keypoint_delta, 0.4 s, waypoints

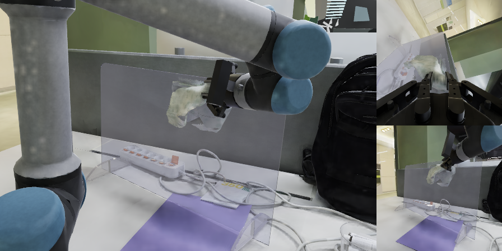R 53 173 830, -46 15 87, 24 -93 28, 25. Camera 555, 0 31 95, 100 0 0

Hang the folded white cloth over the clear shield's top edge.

R501444501505476507493522493
